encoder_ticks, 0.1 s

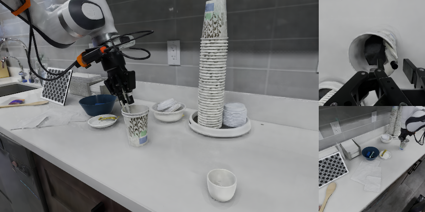R joints 14 12 -16 -116 -19 127 10, 591 -78 143, 1 -30 -95, 0 95 -30, 36. Camera 138 -575 349, 74 59 -33, 60 -79 -5
2203,2188,1867,733,1835,3499,2164,36

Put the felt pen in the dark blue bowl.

2201,2189,1868,738,1841,3492,2158,0
